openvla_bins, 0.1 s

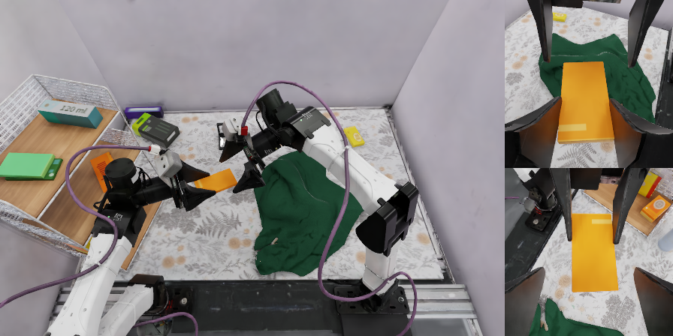R -57 13 699, -86 50 11, -39 -78 49, 92. L -112 38 706, 92 -28 27, 39 74 -55, 53. Camera 903, -3 -55 -84

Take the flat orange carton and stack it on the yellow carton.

128 128 128 127 128 128 254 128 128 128 128 129 129 35
